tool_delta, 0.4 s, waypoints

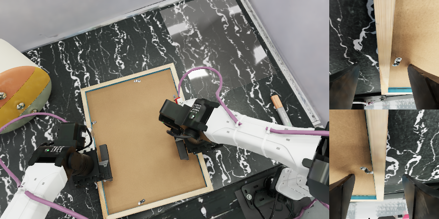R 103 709 82, 8 100 -3, 96 -7 28, 71. L -207 733 0, 8 100 -2, 96 -8 26, 72. Camera 757, 0 96 29, 100 0 0

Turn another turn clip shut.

R501500503500501502501 L496499506499499500501
